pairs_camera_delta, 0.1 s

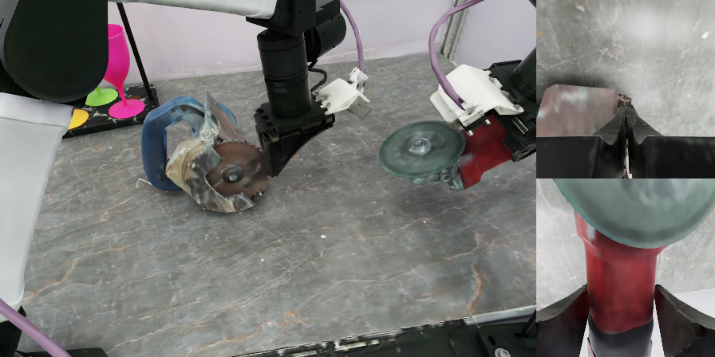R 304 -57 474, -16 54 82, -33 -82 47, 62. L 15 -21 559, 18 75 63, 29 58 -76, 2. Camera 441, -4 -73 -68

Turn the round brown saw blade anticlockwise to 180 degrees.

R: position x=+0 y=+0 z=+0 rotation rx=+0.0 ry=-0.1 rz=+0.0 grip=-41 | L: position x=-11 y=-19 z=-23 rotation rx=+0.9 ry=+4.8 rz=-5.1 grip=-1
